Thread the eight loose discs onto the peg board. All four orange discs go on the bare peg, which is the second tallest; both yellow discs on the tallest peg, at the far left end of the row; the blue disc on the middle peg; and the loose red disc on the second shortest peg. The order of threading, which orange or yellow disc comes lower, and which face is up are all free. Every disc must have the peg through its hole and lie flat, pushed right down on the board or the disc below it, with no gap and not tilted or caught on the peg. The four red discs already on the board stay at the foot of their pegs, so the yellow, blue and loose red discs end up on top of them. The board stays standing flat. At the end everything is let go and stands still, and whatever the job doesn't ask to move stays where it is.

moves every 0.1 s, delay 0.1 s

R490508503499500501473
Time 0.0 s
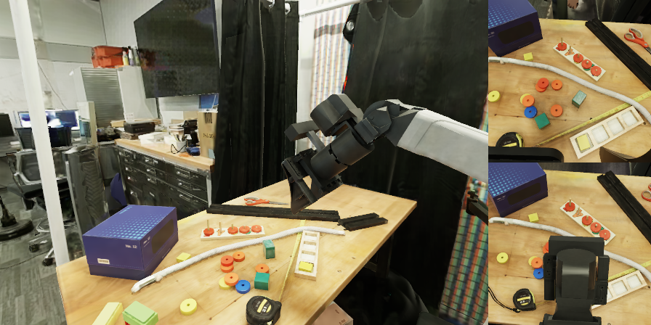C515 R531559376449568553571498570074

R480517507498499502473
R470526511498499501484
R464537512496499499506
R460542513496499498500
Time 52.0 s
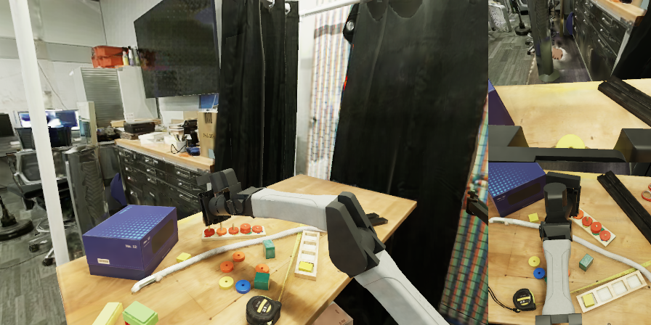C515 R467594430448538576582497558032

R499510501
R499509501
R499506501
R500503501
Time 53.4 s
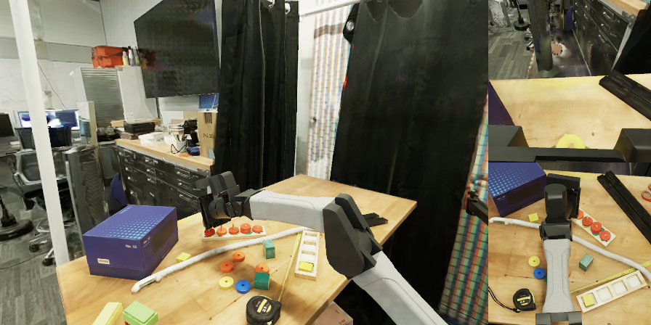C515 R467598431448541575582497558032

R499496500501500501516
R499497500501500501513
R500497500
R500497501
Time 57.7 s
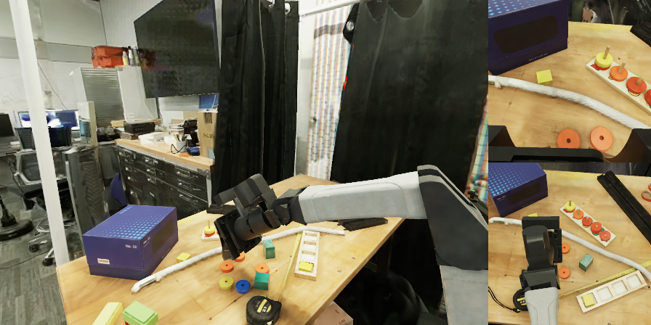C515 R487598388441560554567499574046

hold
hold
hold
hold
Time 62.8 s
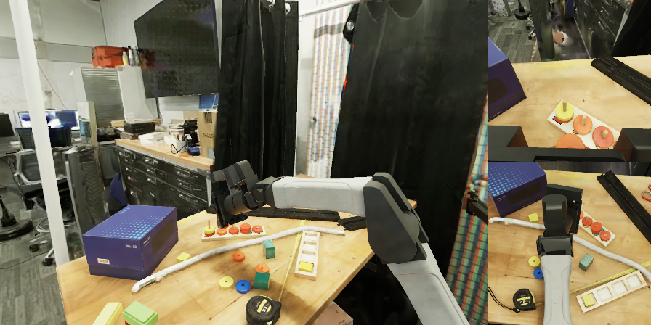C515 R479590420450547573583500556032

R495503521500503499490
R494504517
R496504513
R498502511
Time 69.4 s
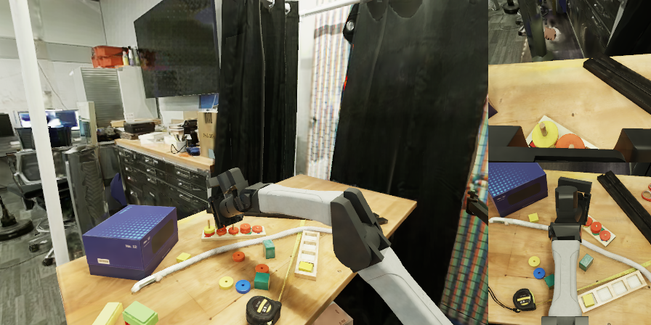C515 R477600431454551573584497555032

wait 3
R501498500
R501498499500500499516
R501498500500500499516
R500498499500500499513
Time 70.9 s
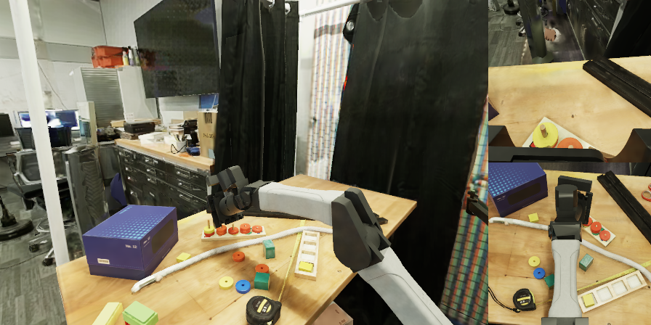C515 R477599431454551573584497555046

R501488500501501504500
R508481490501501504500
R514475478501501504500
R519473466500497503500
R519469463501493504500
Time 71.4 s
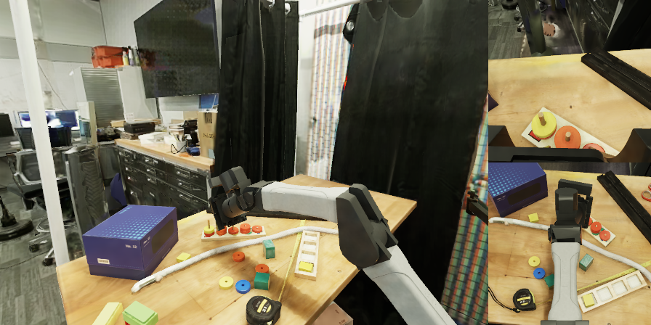C515 R482599426456554571584497554046

R510471470502492506500
R504481467501486505500
R501493463499480502500
R504503455497475499500
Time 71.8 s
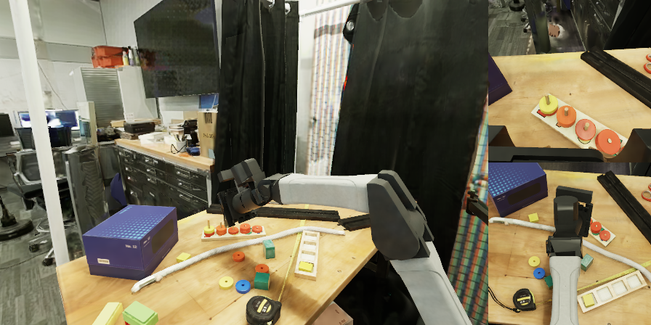C515 R488593417450554568580499560046

R505503452496472498500
R506499451497471499500
R508497451497471499500
R510499449497471497500
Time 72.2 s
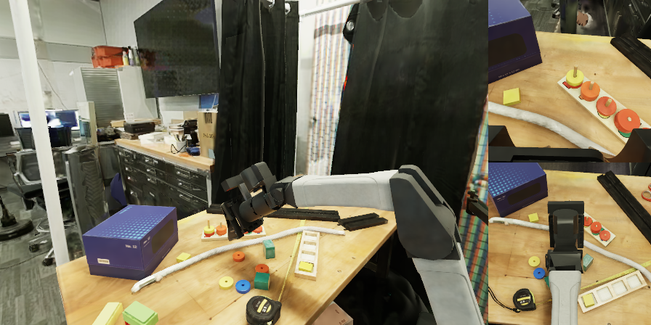C515 R490595403437559551563500578046

R512503448497471496500
R514507447497471495500
R515510449496472494500
R511508460497478495500
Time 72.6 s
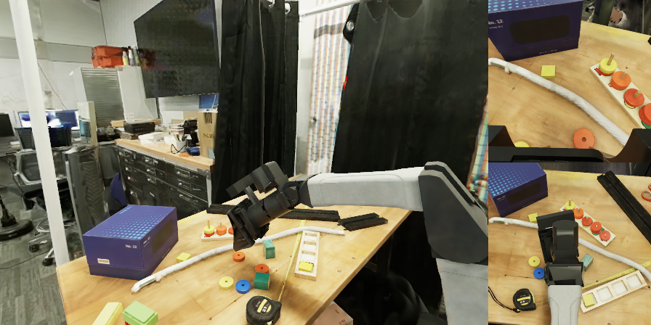C515 R494595391429563532542500591046

R509507464497480496500
R509507466498482497500
R510507465498483497500
R509505468498485497500
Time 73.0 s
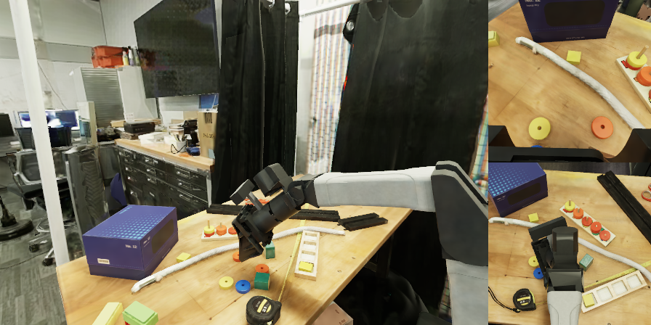C515 R496597383428566520527500596046

R506503475498488498500
R505503478498489499500
R505503480498491499500
R505502480499491499500
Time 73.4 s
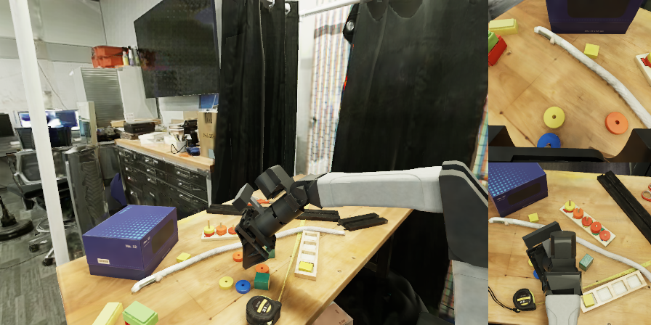C515 R497597379428568514519500598046

R505502479499491499500
R505502479499491499500
R505503480498492499500
R505503483498493500500
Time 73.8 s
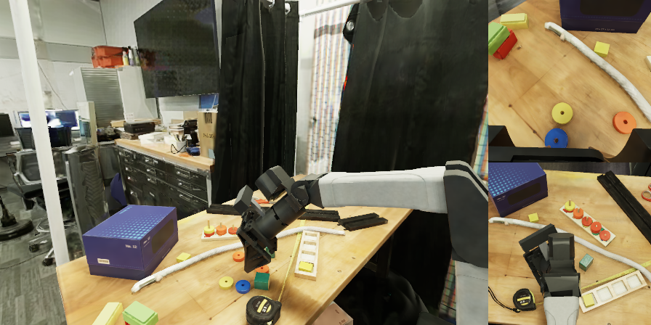C515 R498597376428569510513500599046

R504503486498495500500
R503502488499496500500
R502501490499497501500
R502500490499497501500
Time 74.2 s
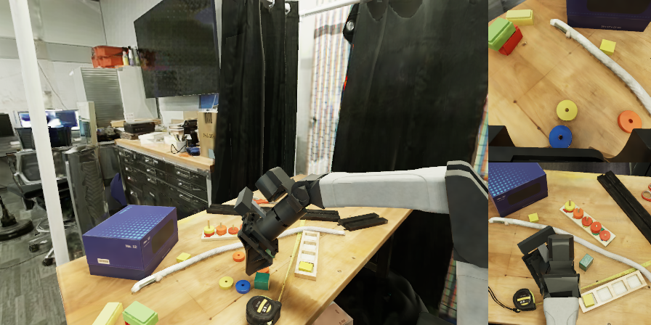C515 R499598375429570508512500599046

R502500490499497501500
R501499492499497501500
R500499495
R500500498
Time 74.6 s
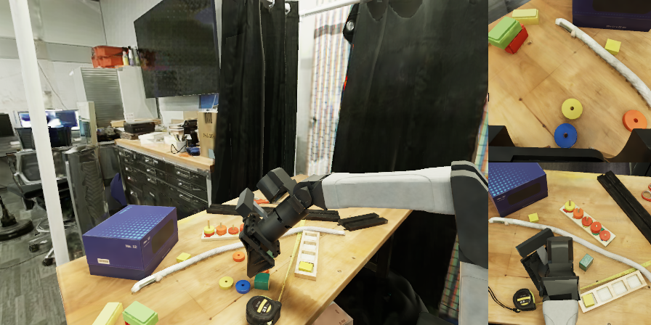C515 R499598373428569506509501600046

hold
hold
hold
R498505500500497500500
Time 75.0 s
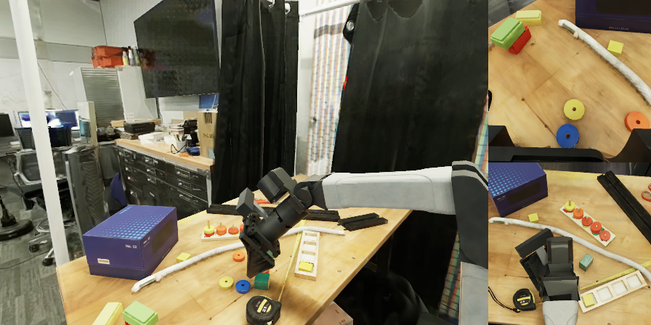C515 R499598372428569505509502600046

R495509499500494500500
R491514499500491500500
R488519500500488499500
R488524501499489499500
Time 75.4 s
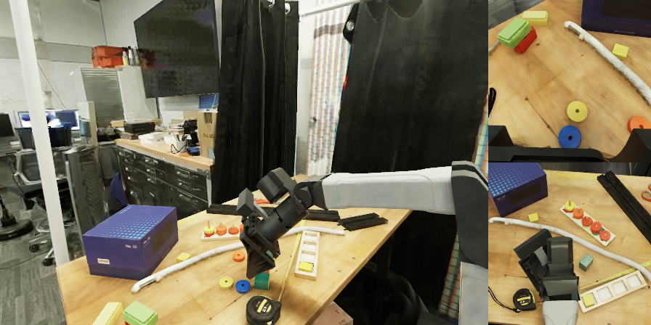C515 R498599371427568500501501600046

R489524502499491499500
R490517502500493500500
R491513503501495501500
R492514504501497500500
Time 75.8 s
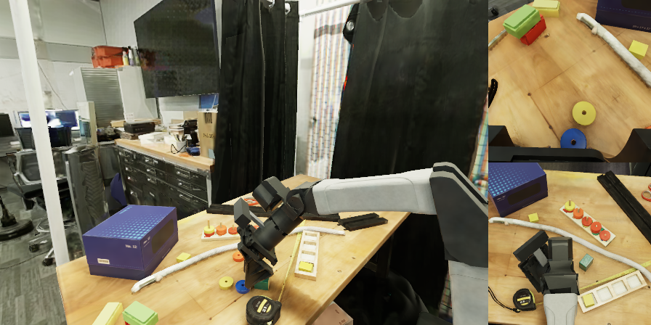C515 R497603371428569494493502600046

R492517505
R493519504
R494520504
R494516504
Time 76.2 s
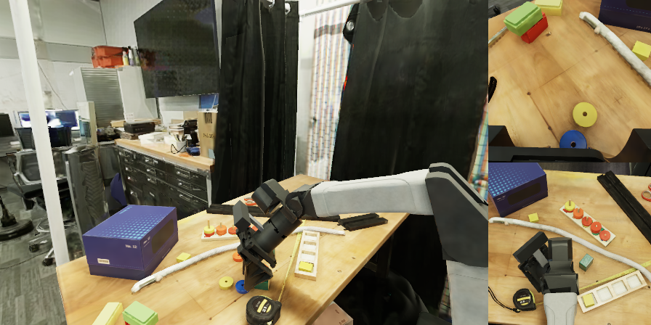C515 R496606370428569493492502600046

R494512505
R493510505
R494510505
R494510504
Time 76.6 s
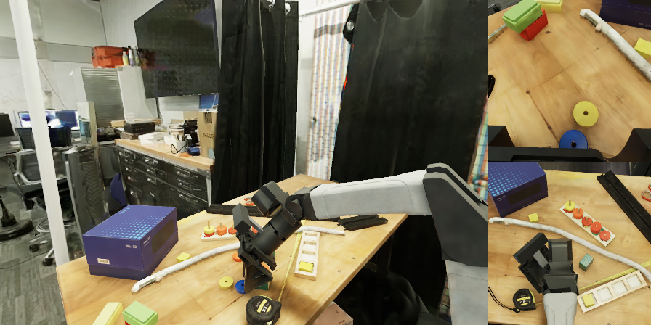C515 R496606371428569493492501600046

R495510504
R496509503
R497505502
R498501501
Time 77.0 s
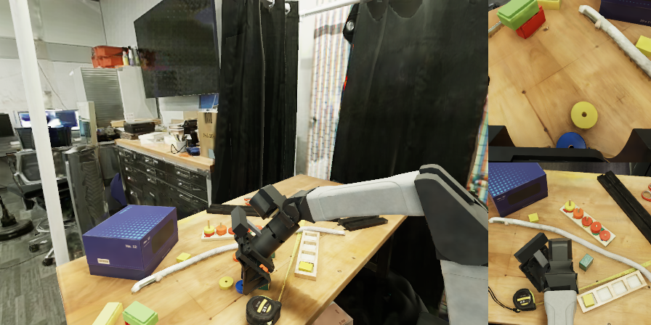C515 R495609371428569493492502600046

hold
hold
hold
hold
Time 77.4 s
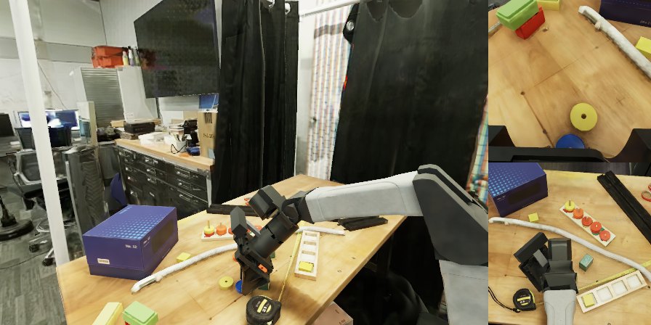C515 R495609371428569493492501600046

R501500501500500500476
R501500500500500500476
R501500501500500500487
R501500501500500500491
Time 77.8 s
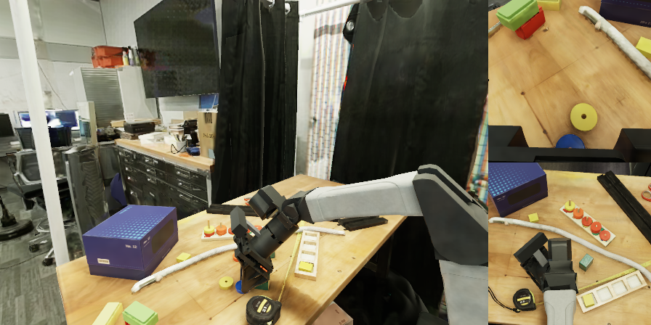C515 R495609371428569493492501600032

R501500501500500500491
R501500501500500500491
R501486501499500501490
R500473500499500502490
R499459506499504503490
R497447513500508505490
R498456523500516505490
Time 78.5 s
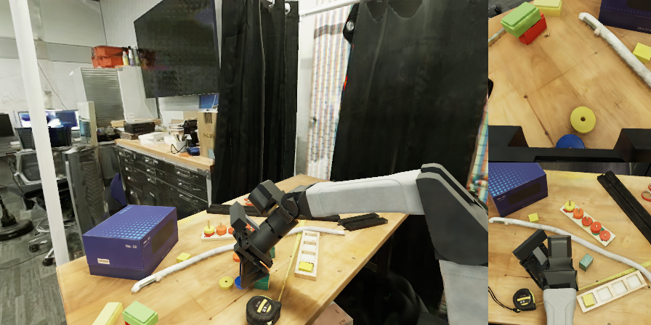C515 R493602373426567494492501600032

R501470530499522504490
R504484534498527502490
R501486539500529503490
R498485543502530504490
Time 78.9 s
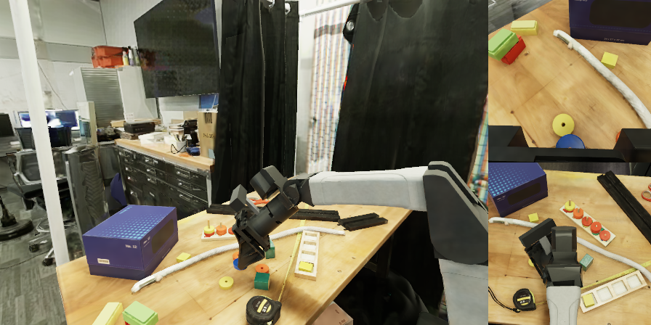C515 R494597380426566507512503599032

R496485546503530505490
R496485548503531505490
R496486549503531505490
R496485549503531505490
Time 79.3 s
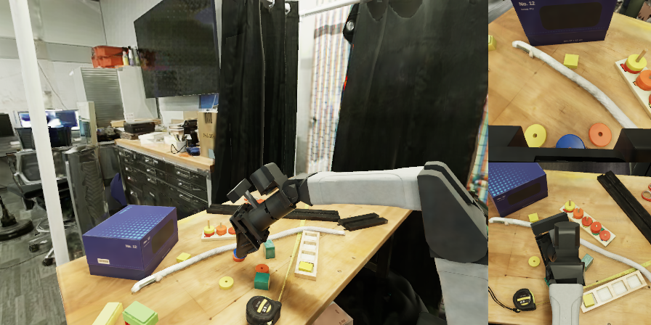C515 R493596391429565527537502593032

R496484549504531505490
R497484549504532505490
R499484548504532505490
R500485547504532504490
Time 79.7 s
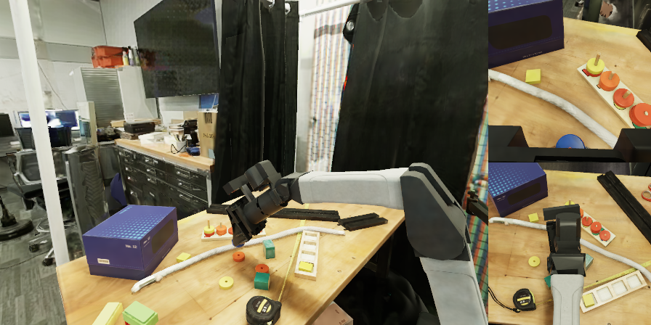C515 R491595402438563546560501580032

R501486546504532504490
R500488548504531504490
R500491546503529503490
R502494534501522502490
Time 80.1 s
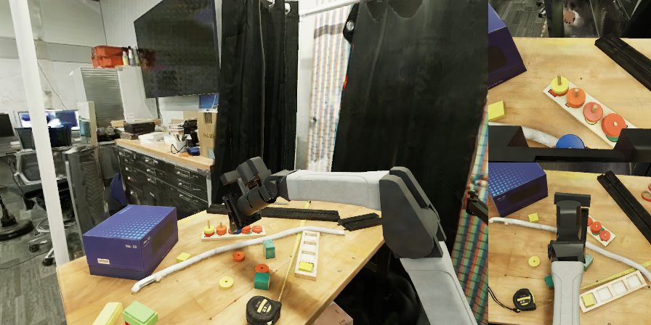C515 R489593416450558564578500562032

R503498528500516501490
R503501523499511500490
R501501523500508500490
R501501520499507499490
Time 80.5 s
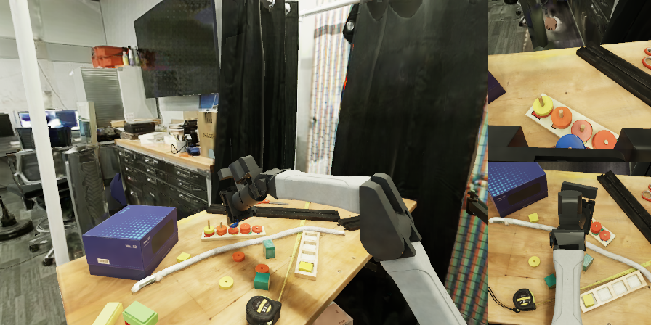C515 R487593424456557569584500554032

R502502515499506499490
R503501513499505499490
R506503510499504499490
R507503511499504499490
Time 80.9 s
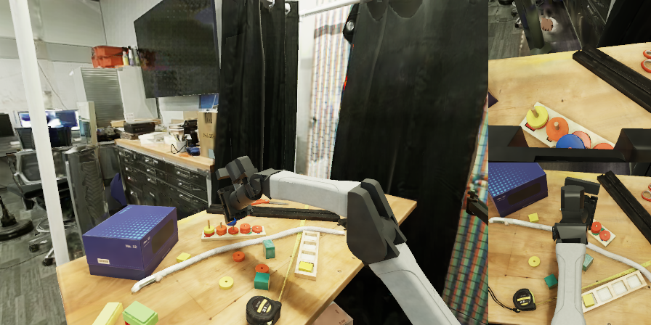C515 R485594427457557570585500552032

R508504511499504500490
R506503512500503500490
R505501509
R503500507
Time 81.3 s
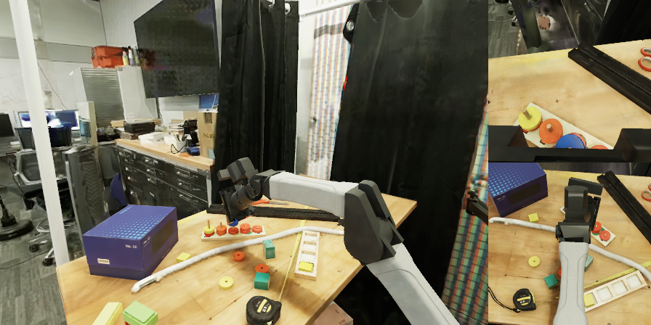C515 R487596429459558570586499551032

R502498505
R501497505
R501497505
R501497505
R502497504
R502497503
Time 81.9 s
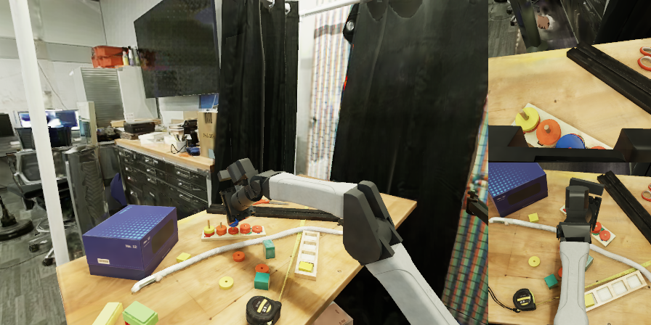C515 R487597430459558570586499550032

R502497502
R501497501
R500497501
R500497501
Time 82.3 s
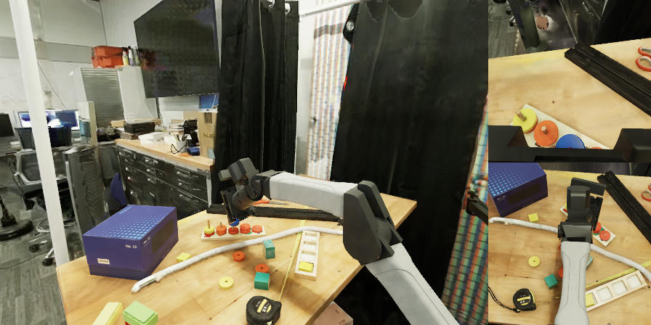C515 R488596430460558571587499550032

R500498500
hold
R500502499
R500502499
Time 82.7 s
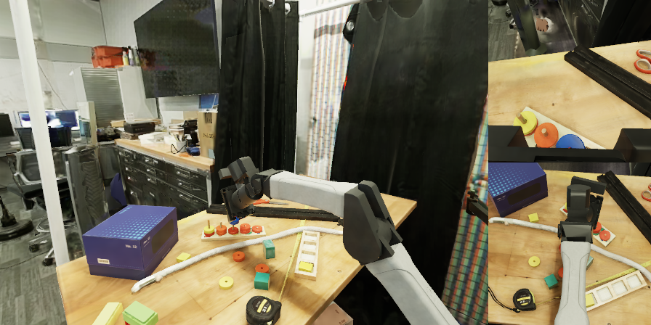C515 R488595431460557571587500549032

R500502499
R500502499
R500502499
R500502499
R500502499
R501502499
R501502500500499498490
R501505500
R500508500499499497490
R500511500499499497490
R500513501498499497490
R501510500499499497490
R501506500
R501503500
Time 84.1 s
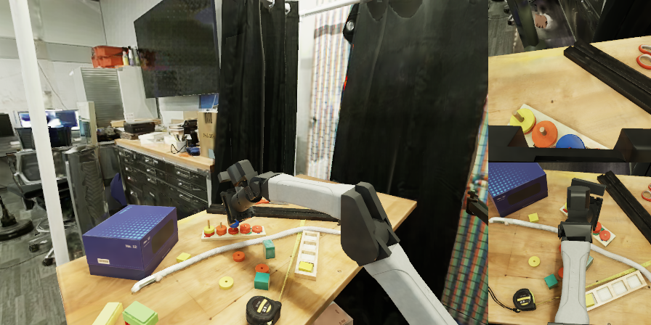C515 R487598431460559570587499549032

R501504500
R501504500
R500504500
R500505501
R499505501
R499505501
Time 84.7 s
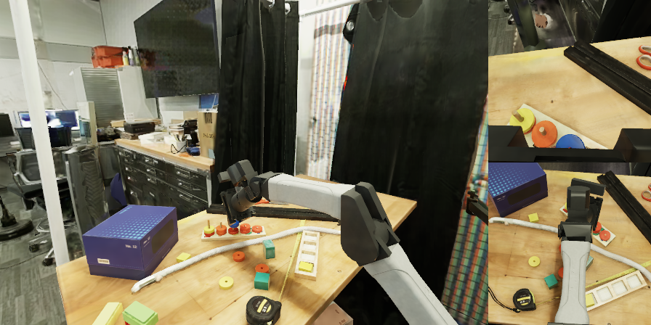C515 R487598431460559571587498550032

R499506501
R500506501
R499506500
R500506500
